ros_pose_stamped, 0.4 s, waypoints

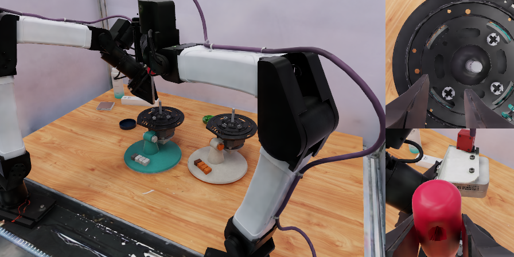R 295 38 371, 85 52 -2, 52 -85 0, 28. L 381 85 187, 32 -68 -66, -91 -42 0, 26. Camera -369 -308 585, 81 28 -52, 33 -94 1
right_pose: {position: {x: 0.2948, y: 0.0381, z: 0.3712}, orientation: {x: -0.687, y: -0.192, z: -0.674, w: 0.191}}
right_gripper: {position: 0.0283}
left_pose: {position: {x: 0.3814, y: 0.0855, z: 0.1873}, orientation: {x: 0.767, y: -0.490, z: 0.350, w: 0.221}}
left_gripper: {position: 0.0262}

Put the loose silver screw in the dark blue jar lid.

right_gripper: {position: 0.0000}
left_pose: {position: {x: 0.3801, y: 0.0852, z: 0.1659}, orientation: {x: 0.770, y: -0.490, z: 0.343, w: 0.223}}
left_gripper: {position: 0.0267}
